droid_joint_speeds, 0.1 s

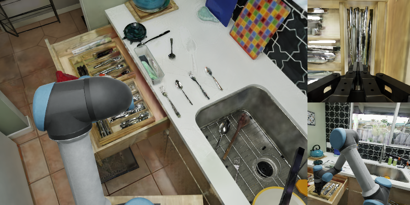R joints -169 -50 112 -152 -90 165, 521 235 -100, 0 0 -100, -44 90 0, 1. Camera -91 -41 1058, 51 -1 -86, -2 -100 0

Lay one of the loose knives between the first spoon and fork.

[-0.05, 0.04, 0.04, -0.06, 0.09, -0.05, 1.00]
